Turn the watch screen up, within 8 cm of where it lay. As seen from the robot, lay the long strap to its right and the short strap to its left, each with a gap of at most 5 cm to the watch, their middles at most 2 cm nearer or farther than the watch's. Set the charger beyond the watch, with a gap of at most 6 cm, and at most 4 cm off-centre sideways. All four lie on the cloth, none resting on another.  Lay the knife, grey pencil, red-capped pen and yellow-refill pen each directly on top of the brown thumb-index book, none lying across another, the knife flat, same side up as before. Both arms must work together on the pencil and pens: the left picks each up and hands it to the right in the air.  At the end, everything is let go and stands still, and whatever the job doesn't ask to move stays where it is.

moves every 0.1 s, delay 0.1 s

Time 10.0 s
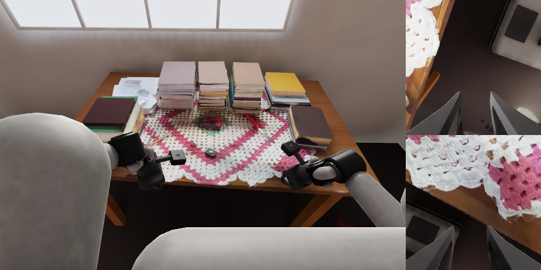C546 R578656346481590539590500544034e606597250 L470647333513599504535499406030e420562268

B519503500
B519503500
B520502500
B520502500
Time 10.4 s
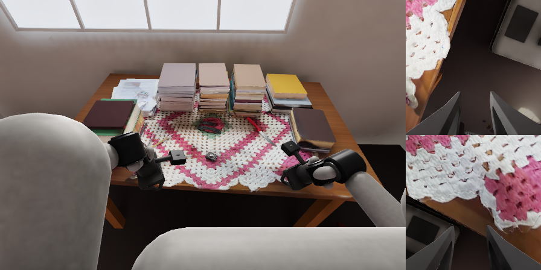C546 R571654348482590540591500542034e599595252 L463644336513599504534499406030e412560272

B520502500
B520502500
B519502500
B519502500
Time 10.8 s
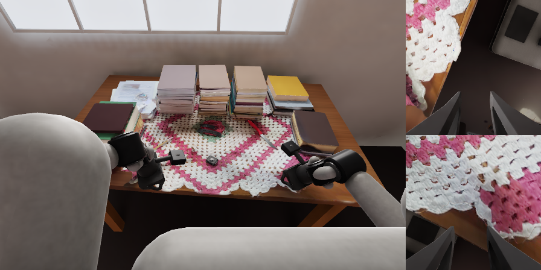C546 R568652346482590540590500543034e595593251 L460643335513599504534499406030e409559270

B519502500
B520502500
B520503500
B520503500
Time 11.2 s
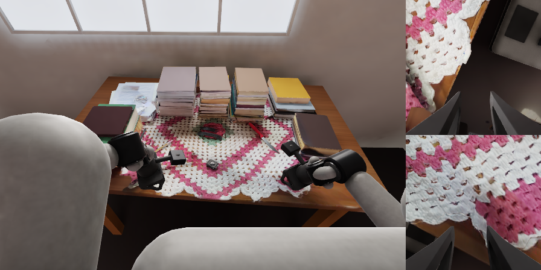C546 R574653345481590540590500543034e603594250 L467644333513599504535499406030e416560268

B520503500
B520502500
B519502500
B519502500
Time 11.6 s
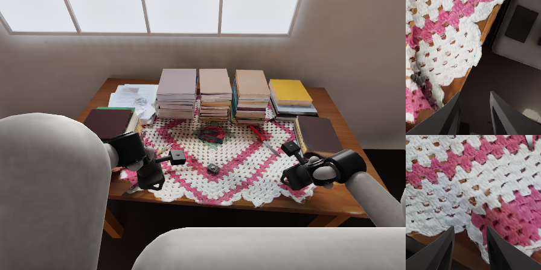C546 R574655346481590540590500543034e603596251 L467645334513599504535499406030e416561269

B519502500
B520502500
B520502500
B520502500
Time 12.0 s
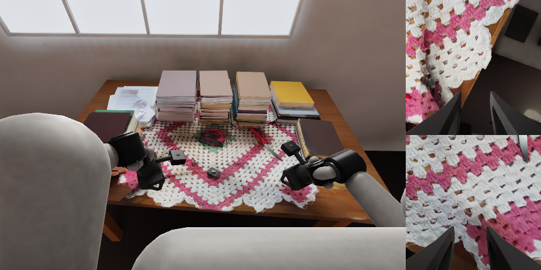C545 R573644349482590540591500542034e600586253 L465635337513599504534499406030e414551273

B520503500
B519503500
B519503500
B519502500
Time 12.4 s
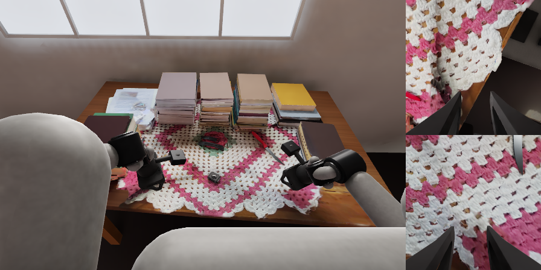C546 R569655347482590540591500542034e596596251 L461645335513599504534499406030e410561271

B520502500
B520502500
B520502500
B520502500
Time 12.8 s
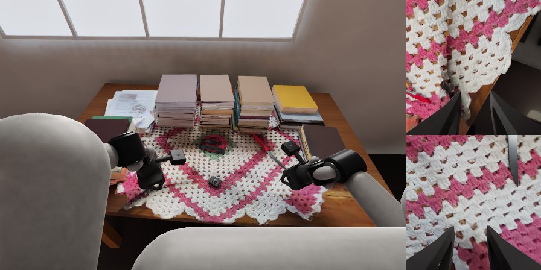C546 R573654345482590540591500542034e601595249 L465645333513599504534499406030e415560269

B520502500
B519502500
B519502500
B519503500
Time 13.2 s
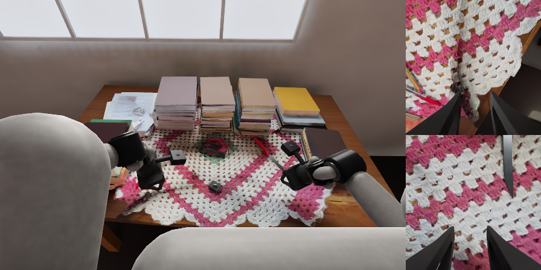C546 R573654346482590540590500543034e601595250 L465644334513599504534499406030e415560269

B520503500
B520503500
B520502500
B520502500
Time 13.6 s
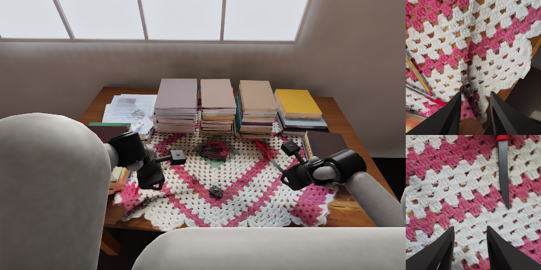C546 R573649346481590539590500543034e601591251 L465640334513599504535499406030e415556269

B520502500
B520502500
B519502500
B519502500
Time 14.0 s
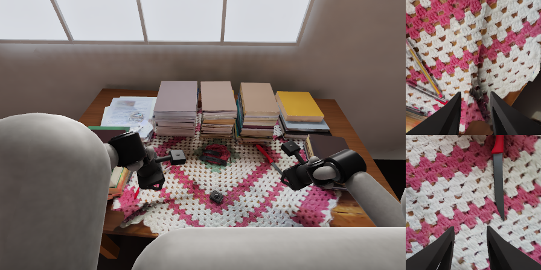C546 R567653344482590540590500543034e594594248 L459644332513599504534499406030e408559267

B519502500
B519502500
B520503500
B520503500
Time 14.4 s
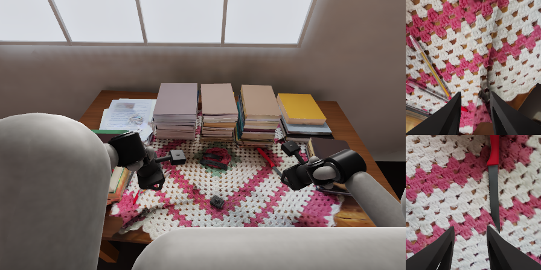C546 R574653346481590539590500544034e603594251 L467644333513599504535499406030e417560268

B520503500
B520502500
B520502500
B520502500
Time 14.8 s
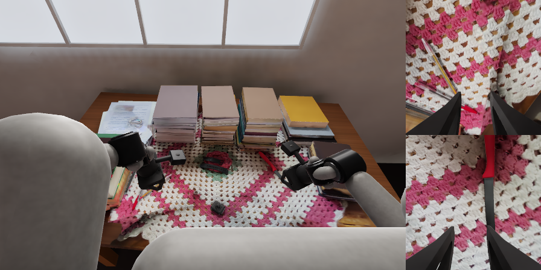C546 R575652344482590540590500543034e603593249 L468642332513599504534499406030e417558268

B520502500
B519502500
B519502500
B519502500
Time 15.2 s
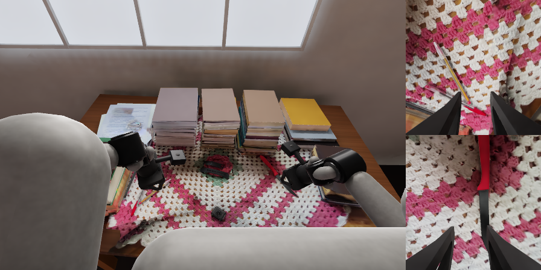C546 R572654344482590540591500542034e599595248 L464644332513599504534499406030e413560268

B519503500
B520503500
B520503500
B520502500
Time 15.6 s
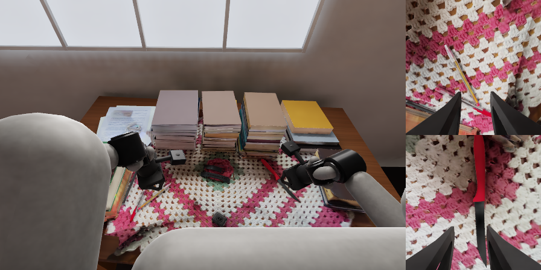C546 R574652344482590540590500543034e601594248 L466643332513599504534499406030e415559268

B520502500
B520502500
B520502500
B519502500
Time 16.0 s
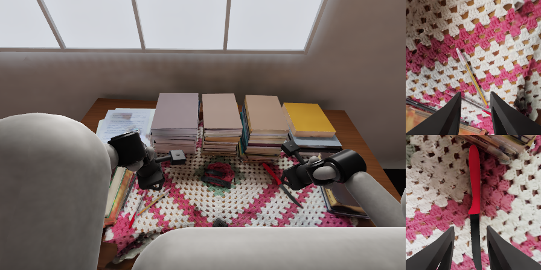C546 R573653344482590540591500542034e600594248 L465644332513599504534499406030e414559267

B519502500
B519502500
B519503500
B520503500
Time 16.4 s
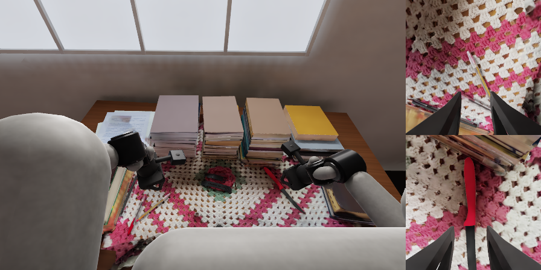C546 R571655346481590539590500543034e600597250 L464646333513599504535499406030e413562268

B520503500
B515502500
B510501500
B505501500
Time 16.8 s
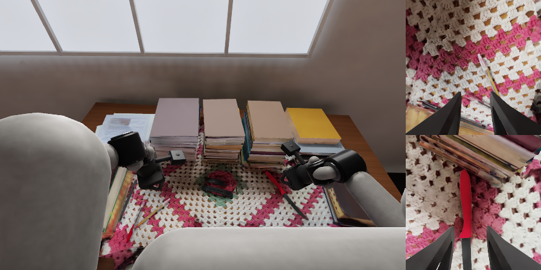C545 R575649346482590540591500542034e602590250 L467640335513599504534499406030e416555270

hold
hold
hold
R497512495500498500500
R496522492501496500500
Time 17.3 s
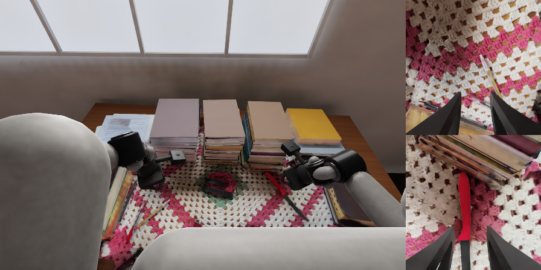C547 R574656345480589540590500544034e603596249 L467646332513599504535499406030e417562267

R498519492500497500500
R499518496
R497514504
R496513507
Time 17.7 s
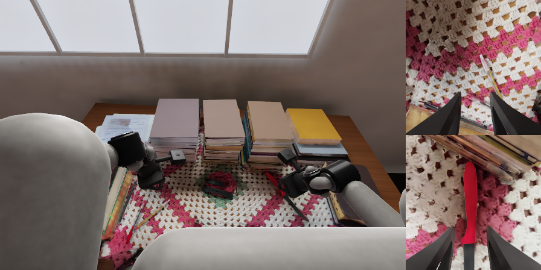C547 R573665342480590538589500546034e603596248 L467646332513599504535499406030e417562267

R497505507
R497504506
R497505505
R496507504
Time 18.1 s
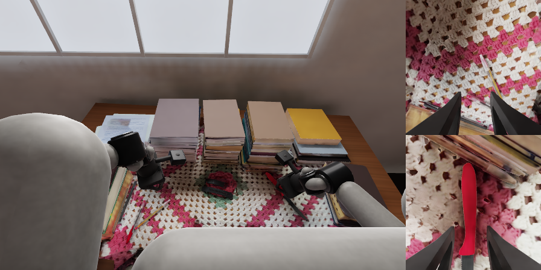C547 R573667344480590539589500546034e602597250 L467646332513599504535499406030e417562267

R497505504
R497504505
R497504505
R497504504
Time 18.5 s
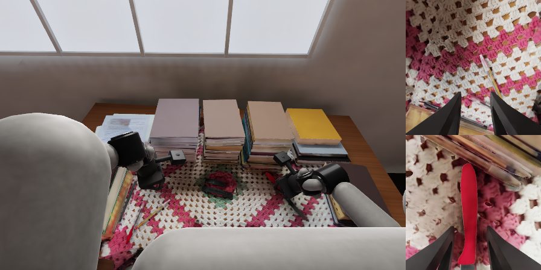C547 R572670345480590539589500546034e601598251 L467646332513599504535499406030e417562267

R498502503500500500466
R498500502500500500466
R497500500500499501480
R498500500500499500488
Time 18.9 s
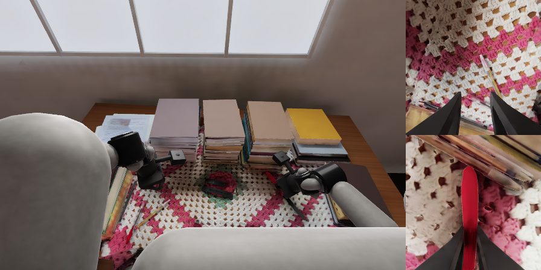C547 R572670346480590539589500546012e600598252 L467646332513599504535499406030e417562267

R498500500500500500488
R499500500500500500488
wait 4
R502487494 L500501499501505501500
R505474489 L499502498501510501500
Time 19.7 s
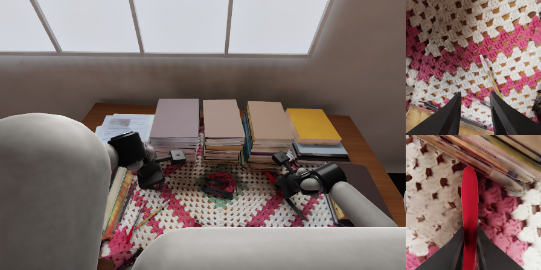C547 R571669346480590539588500547012e601598251 L467646332513599505533501406030e417561267

R510465487 L499502496500513501500
R513467485 L496502497501513501500
R511471483 L496502498501513501500
R517474486499504500490 L496503497500513501500
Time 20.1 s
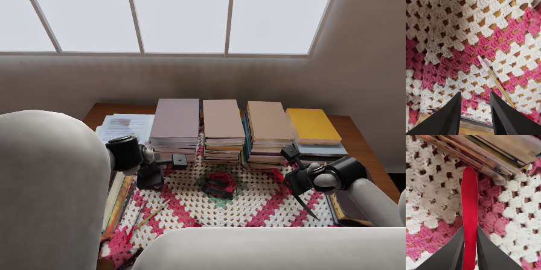C547 R576655341480589540589499546012e605596246 L467647331514599504515502401030e416558266

R524477489499508500490 L496503497500513501500
R526479491500509500490 L497502497501512501500
R526484494500510501490e502498490 L496502496500513501500
R530490497500512502490e501499494 L497503496500514501500e499489501
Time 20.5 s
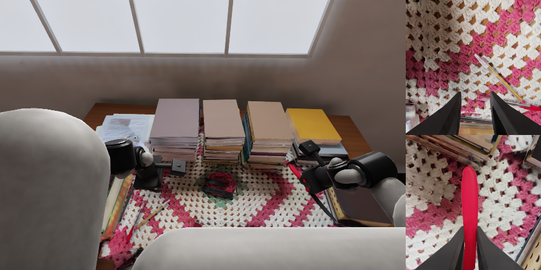C547 R585646338484589542594500535012e606595241 L467647330514599503496503400030e415555266

R534493500500512500490 L496503497501512502500
R537496500499513499490 L496501499501513502500
R534497501499514500490 L497500500501514501500
R532497503500513500490 L496502498500512501500
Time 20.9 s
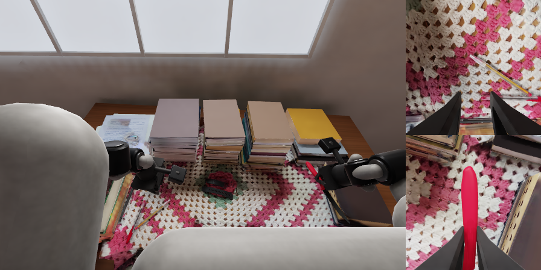C547 R599645338493590543598499518012e605596240 L467648330514599501477505403030e415553266

R532496505501513501490 L496503496500512501500
R534495507501513501490e500500508 L497503496501514501500
R533496505500513500490e502498508 L497503497501513501500
R532501508500512499490 L496503496500514501500
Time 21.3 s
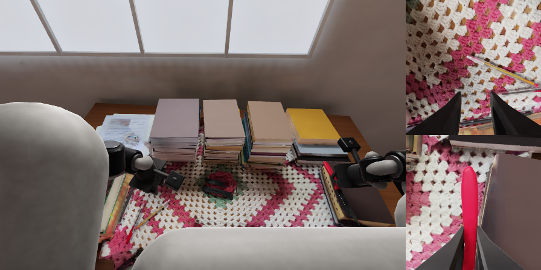C547 R613645339500590543600500499012e602598243 L466649328513599500457506410030e415551266

R534505512501512499490 L497503496500516502500
R524505510501509500490 L497502498500511502500
R510510510501503500490 L498502498501512501500
R502517511 L498503497501517501500
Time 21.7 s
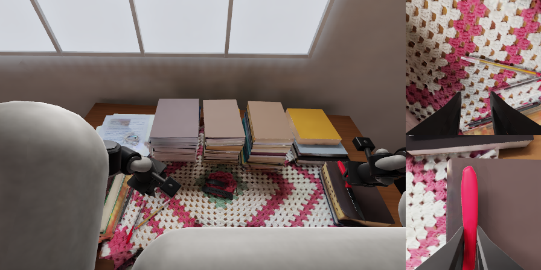C547 R621648343505590543599500489012e602598246 L466649327512599499443506418030e415551266

R503516509 L498503497501519501500
R504509506 L498502499501519501500
R502502507 L499501500501520501500
R502502505 L499501502502519501500
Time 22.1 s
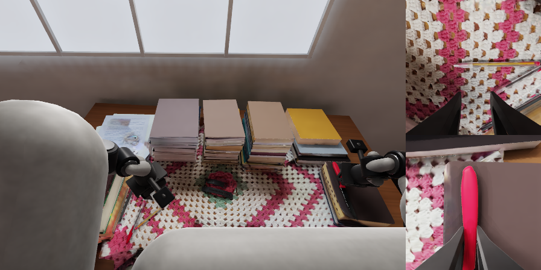C547 R621653345504590543599500489012e602598248 L465651325510599496420505440030e415551267

R502501503 L498501502502519501500
R502500501 L500501501502519500500
R501500500500500499516 L500500502503519500500
R501500500500500499516 L500500502503519500500
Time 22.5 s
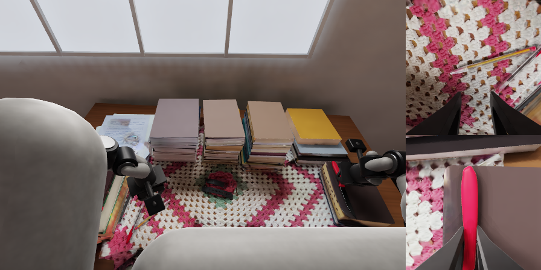C547 R621654346504590544599500489013e602598249 L464652324507600496408505461030e416553268

R501500501500500500514 L500500501502519500500
L501501502502519500500
R501491496 L501501502502520500500
R500483492 L501501502502520499500
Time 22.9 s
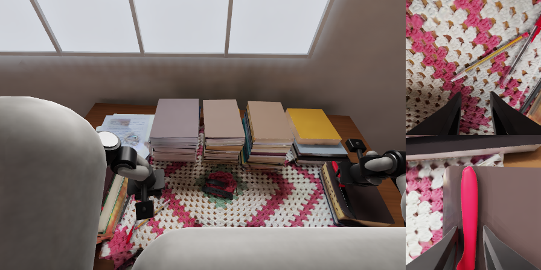C547 R621653345505590543599500489026e602598248 L464652323505600496401505489030e417554270

R500476491 L501500501501516499500
R500481491 L501500502501512500500
R500485491 L502500502501510500500
R499487493 L502500503502508500500
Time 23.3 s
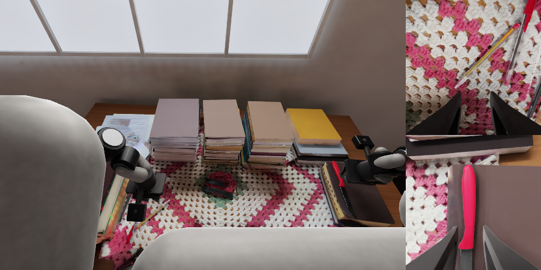C547 R621646342504590543599500489026e602598246 L463653322504600496400504509030e418556271

R500491496 L502499503501504499500
R500496498 L501499501501510499500
R500498499 L502500499501517499500
R500497499 L502501499502519500500
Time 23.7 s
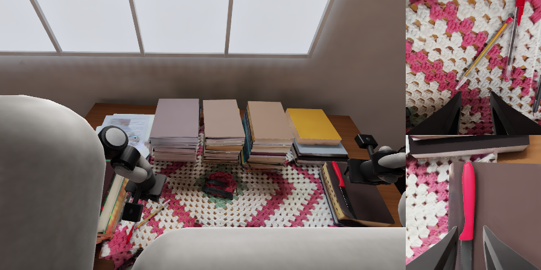C547 R621644341505590543599500489026e602598245 L462653323502600497403503523030e418557272

R500497500 L504502498501519499500
R501498500 L505502497501520499495
L504502497501520500495
L504502496501520499500
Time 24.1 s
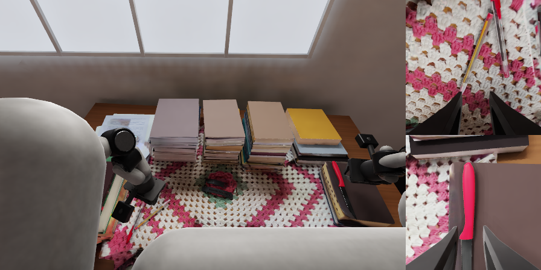C547 R621644341505590544599500489026e602598245 L461654322500600499415501552025e419560272

L504502496501519499500
L504503494500517500500
L504503493499515500500
L504499499500509499500e502490506
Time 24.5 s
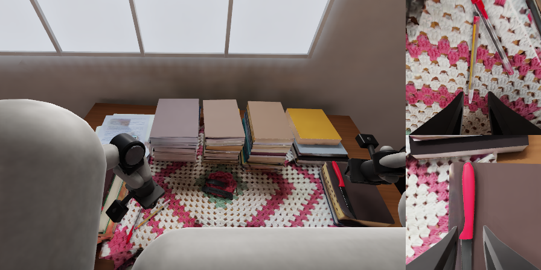C547 R621644341505590544599500489026e602598245 L461656319499600498427501568025e420560272

L503498502501503499500e501490505
L501498504
hold
L501501499
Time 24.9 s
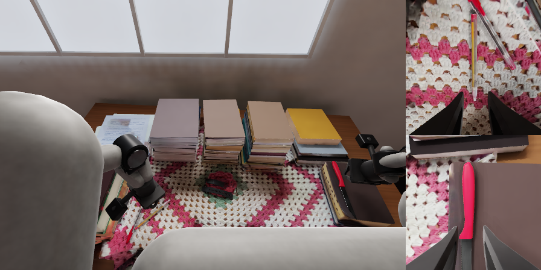C547 R621644341505590544599500489026e602598245 L462655320500600499429501571025e420558273

L502501499
hold
hold
hold
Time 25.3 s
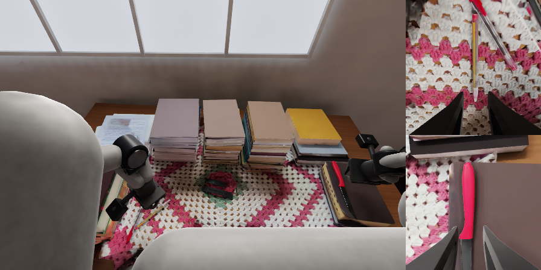C547 R621644341505590544599500489026e602598245 L462655320500600499429501571025e420559274

L502513500
L503523500
L503521498
L504518496e508499510
L503516499e508495512
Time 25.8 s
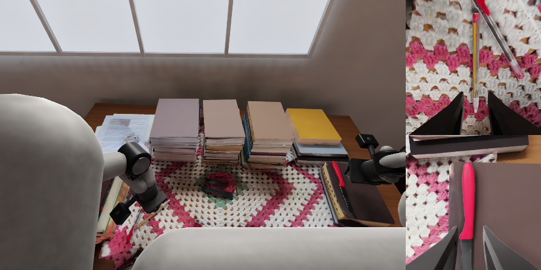C547 R621644341505590544599500489026e602598245 L463664319501600499429501571025e422562275

L500512504
L501505509
L501506503
L500507502e506493509
